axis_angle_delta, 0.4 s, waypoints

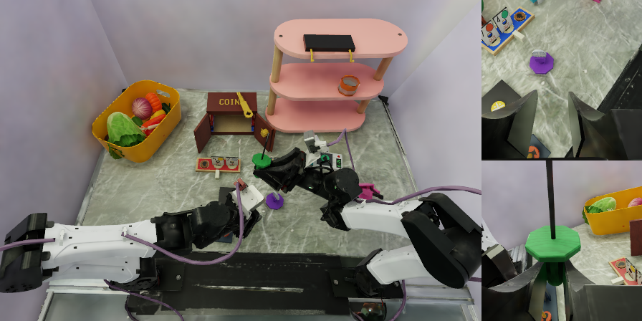R 224 0 253, 27 92 30, 94 -18 -30, 18. L 145 9 163, 58 -74 -34, -79 -62 -1, 35. Camera -144 44 846, 55 1 -83, 2 -100 1

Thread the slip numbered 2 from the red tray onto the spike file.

right position: -0.3 0.1 -0.7; rotation: -0.44 0.74 0.51 1.3; gripper: 0.0
left rotation: 0.86 0.47 -0.21 0.3; gripper: 3.4
